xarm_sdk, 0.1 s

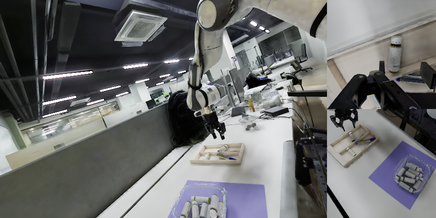R 532 -275 92, 0 0 -100, -95 31 0, 53. Camera 138 466 434, 71 -70 -6, -67 -64 -38
arm.set_servo_cartesian([532.1, -274.6, 91.9, 180.0, 0.1, -108.0])
arm.set_gripper_position(543)

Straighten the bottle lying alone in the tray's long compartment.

arm.set_servo_cartesian([537.3, -275.4, 50.9, 180.0, -0.2, -108.0])
arm.set_gripper_position(545)
